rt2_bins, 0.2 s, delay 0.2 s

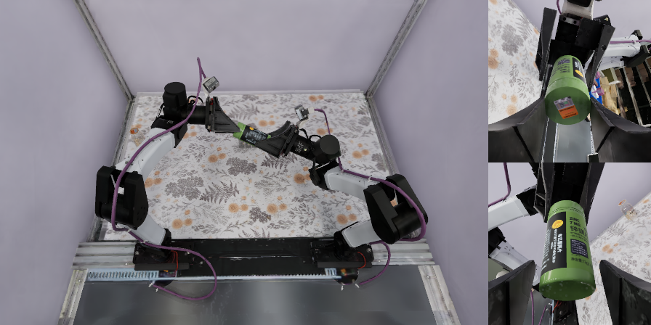R 271 -22 299, 33 91 25, 72 -7 -69, 75. L 302 49 323, -1 -100 -6, -54 -4 84, 49. Camera -196 25 966, 51 0 -86, -1 -100 -1

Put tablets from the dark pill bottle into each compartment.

0 128 128 128 128 128 128 38 128 128 128 128 128 128 237
